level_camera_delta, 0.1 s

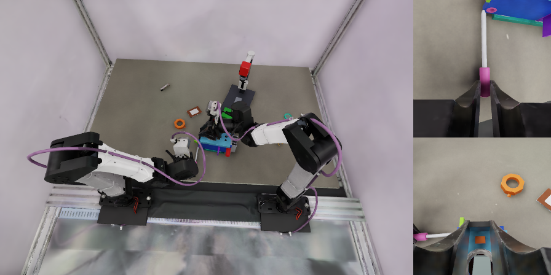R -8 769 461, -94 29 19, 22 6 97, 26. L -42 845 334, 35 64 68, 93 -34 -15, 13. Camera 869, 1 87 49, 100 -2 0

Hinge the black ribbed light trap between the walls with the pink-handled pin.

R500500500500500500486 L506498496498503499487
